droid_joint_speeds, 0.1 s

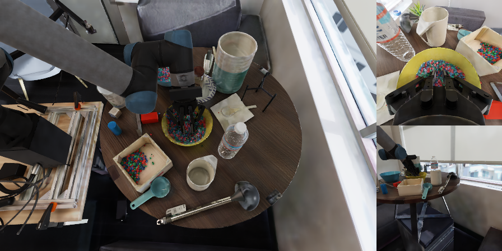R joints -182 -52 100 -143 -128 81, 643 -42 44, 5 -61 -79, -100 -8 0, 20. Camera 628 -313 607, 3 45 -89, 100 -6 0

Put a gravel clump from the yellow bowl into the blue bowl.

[0.00, 0.03, 0.02, -0.05, 0.00, 0.00, 0.77]
